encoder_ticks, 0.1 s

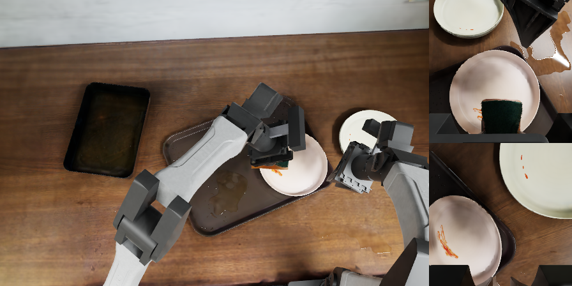R joints -20 85 51 -40 -14 12, 257 -290 75, 33 14 -93, -46 -84 -29, 23. L joints -42 128 106 -44 31 48, 331 -133 91, -9 -62 -78, -99 12 2, 38. Camera 50 33 926, 36 -4 -93, -7 -100 1
1817,3015,2623,1594,1887,2185,23,1569,3503,3259,1542,2406,2590,38

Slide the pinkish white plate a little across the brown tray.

1815,3005,2611,1650,1892,2206,24,1569,3503,3259,1542,2406,2590,0
